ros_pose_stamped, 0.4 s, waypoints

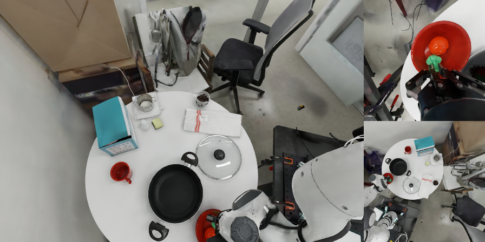R 426 223 53, 0 0 -100, 100 -7 0, 20. Camera 599 211 903, 11 -44 -89, -97 -25 1
pose: {position: {x: 0.4262, y: 0.2229, z: 0.0528}, orientation: {x: -0.733, y: -0.680, z: 0.000, w: 0.000}}
gripper: {position: 0.0200}

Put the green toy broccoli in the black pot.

pose: {position: {x: 0.4334, y: 0.2212, z: 0.1318}, orientation: {x: -0.684, y: -0.729, z: 0.003, w: 0.000}}
gripper: {position: 0.0001}
